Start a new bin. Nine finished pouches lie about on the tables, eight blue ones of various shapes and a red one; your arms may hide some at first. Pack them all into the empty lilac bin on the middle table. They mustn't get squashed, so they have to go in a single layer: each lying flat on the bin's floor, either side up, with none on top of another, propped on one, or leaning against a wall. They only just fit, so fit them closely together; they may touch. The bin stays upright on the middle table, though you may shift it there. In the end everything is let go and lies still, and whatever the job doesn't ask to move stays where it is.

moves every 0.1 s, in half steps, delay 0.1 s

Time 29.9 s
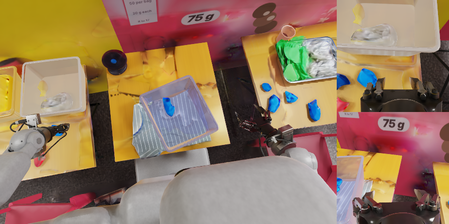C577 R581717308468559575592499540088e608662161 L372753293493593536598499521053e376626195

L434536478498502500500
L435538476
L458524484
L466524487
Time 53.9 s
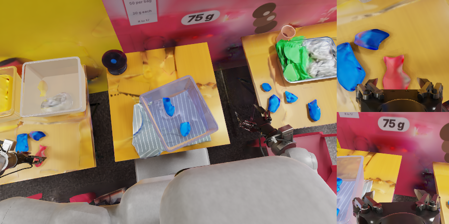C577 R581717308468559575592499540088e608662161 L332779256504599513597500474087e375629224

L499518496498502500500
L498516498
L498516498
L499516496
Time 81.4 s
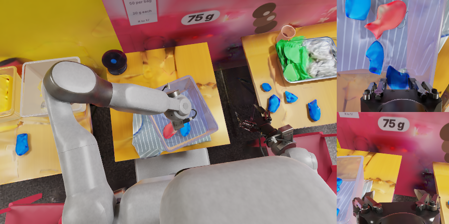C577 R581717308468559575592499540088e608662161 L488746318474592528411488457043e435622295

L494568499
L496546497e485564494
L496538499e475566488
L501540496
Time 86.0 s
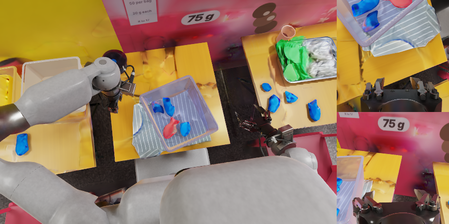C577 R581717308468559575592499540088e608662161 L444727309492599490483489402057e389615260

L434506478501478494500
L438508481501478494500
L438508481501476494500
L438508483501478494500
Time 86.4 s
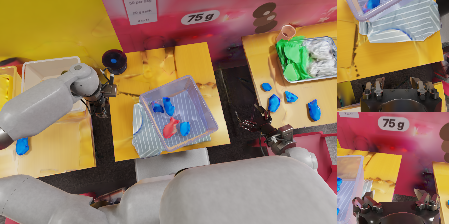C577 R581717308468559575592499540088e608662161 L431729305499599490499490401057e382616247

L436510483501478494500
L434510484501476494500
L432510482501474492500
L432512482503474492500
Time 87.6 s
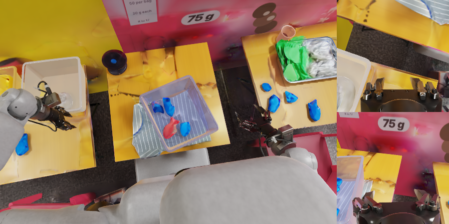C577 R581717308468559575592499540088e608662161 L392736293516599498547491412057e374623213

L434518482503476496500
L434518482503476494500
L434520482503476494500
L432520482505476497500
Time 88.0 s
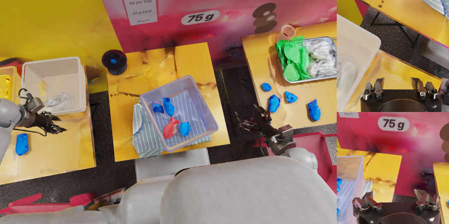C577 R581717308468559575592499540088e608662161 L377740290520598504563490423057e374625207

L432520480505478497500
L432520478505476497500
L430522480504474499500
L428522478504474499500
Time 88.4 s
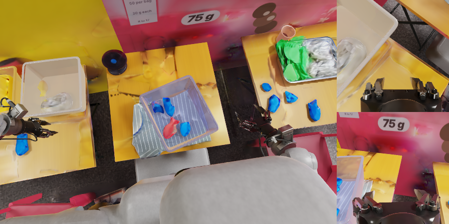C577 R581717308468559575592499540088e608662161 L366744287522597511573491432057e374626204

L429520476505476497500
L429520476506474499500
L429520476506474501500
L435520474506476499500
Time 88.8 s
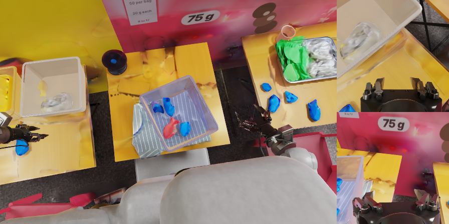C577 R581717308468559575592499540088e608662161 L350748283520596520586492449057e374626203

L433520474506474499500
L431522472506474501500
L433522474508474503500
L435522474508474503500
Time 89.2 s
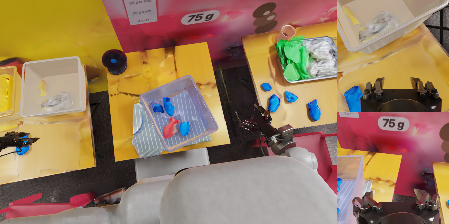C577 R581717308468559575592499540088e608662161 L339752279517594528593494463057e374627203

L438522471508474503500
L438526471507472505500
L438528469507472505500
L442530469507472505500
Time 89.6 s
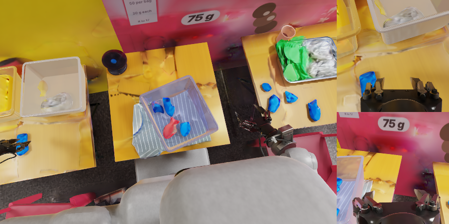C577 R581717308468559575592499540088e608662161 L324757273507592539599498486057e374628204

L442532467507470507500
L469520479501484504500e500512498
L476522482501488504500e500514500
L466520495507482505500
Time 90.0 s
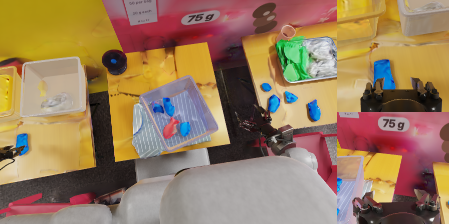C577 R581717308468559575592499540088e608662161 L314762268496590543600502503057e374630206

L468526481503482505500
L483516491501490504500
L489516494500494502500
L492518501502494500500
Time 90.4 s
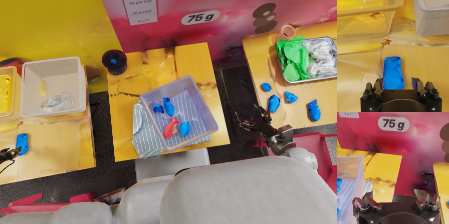C577 R581717308468559575592499540088e608662161 L309765266489589544599505514057e374632207

L492520499502496502500
L492516499502496502500
L494514499
L494514501500498502500
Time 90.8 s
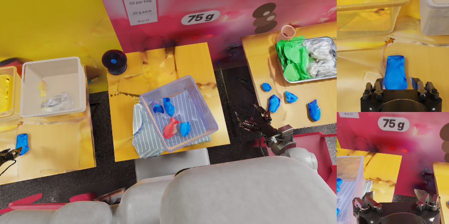C577 R581717308468559575592499540088e608662161 L307769265486588545598506518057e374634210

L494514501500496502500
L495510503
L498506502
hold
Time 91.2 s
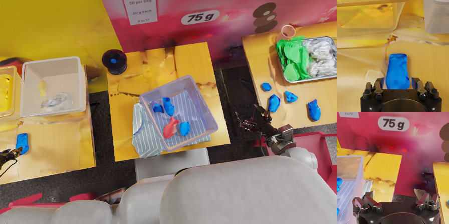C577 R581717308468559575592499540088e608662161 L306771265485588544598507521057e374636212

L501502504
L503500507
L503500507
L501500504
L501500504
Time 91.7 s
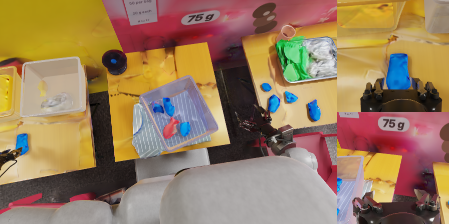C577 R581717308468559575592499540088e608662161 L306771265484588544598507520057e374636212

hold
hold
hold
L499518506502500500530
L497532510502500500530
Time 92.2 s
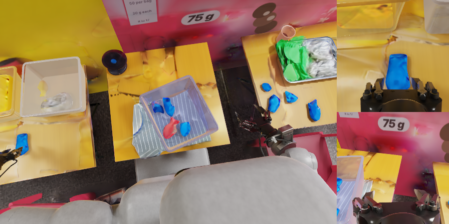C577 R581717308468559575592499540088e608662161 L306771265485588545598507520057e374636212

L502540502498500500520
L496530497498500502505
L496524497
L496518501
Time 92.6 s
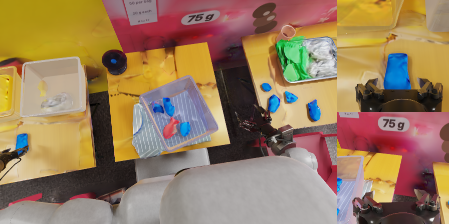C577 R581717308468559575592499540088e608662161 L305778267484588546598507521087e376643217

L498516502
L498514502
L498514502
L498514502
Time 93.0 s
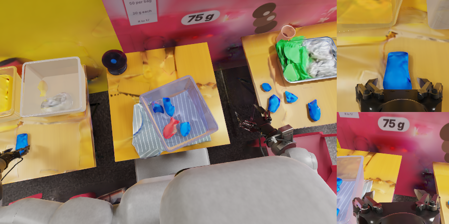C577 R581717308468559575592499540088e608662161 L305781268484588545598507520087e377647220

L498510500
L500504498
L498500500
hold
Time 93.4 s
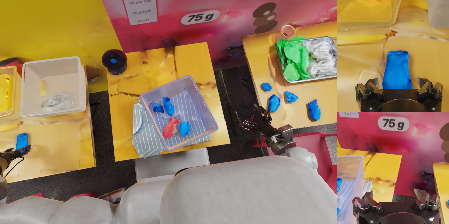C577 R581717308468559575592499540088e608662161 L305783268484588545598507520087e377650221

hold
hold
hold
L502502500500500500460
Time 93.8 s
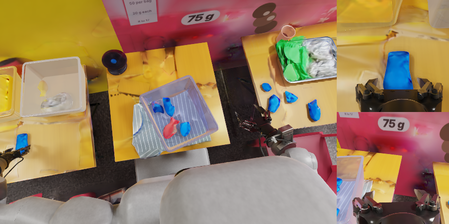C577 R581717308468559575592499540088e608662161 L305782268484588545598507520087e377650221

L502502500500500500460
L500500500500500500460
L500500500500500500478
L500500500500500500487
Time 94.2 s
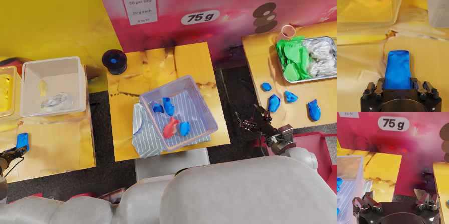C577 R581717308468559575592499540088e608662161 L305783268484588545598507520049e377650221

L500500500500500500487
L500500500500500500487
L500478500
L500456500
L512426504499506496490
L531410509497512492490
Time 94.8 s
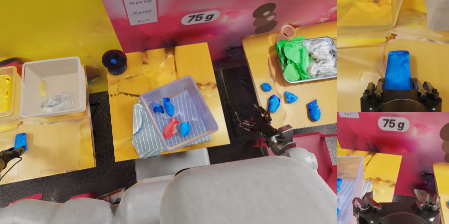C577 R581717308468559575592499540088e608662161 L306777268485588544598507518049e376643217

L555408522498520486490
L577418529495528479490
L549450525498516488490
L509478520
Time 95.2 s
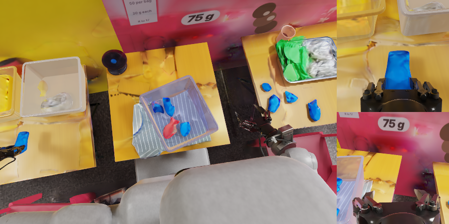C577 R581717308468559575592499540088e608662161 L317762270501591540600497503049e374631208

L500498500
L496498497
L496498497
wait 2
L530472504497512492490
L561448511492526485490
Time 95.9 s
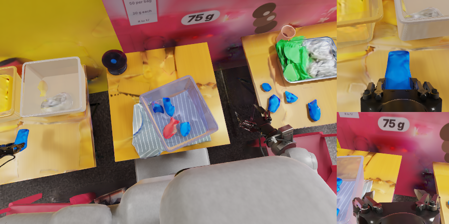C577 R581717308468559575592499540088e608662161 L319760270504592540600495501049e374630206

L573436527492530483490
L582436534491530480490
L574448533492526485490
L564458530494522489490
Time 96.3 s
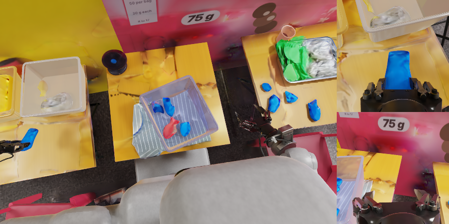C577 R581717308468559575592499540088e608662161 L334749272523593528596482481049e374627203

L566466522493518491490
L565468524493518491490
L569470524493518491490
L567472526495516493490
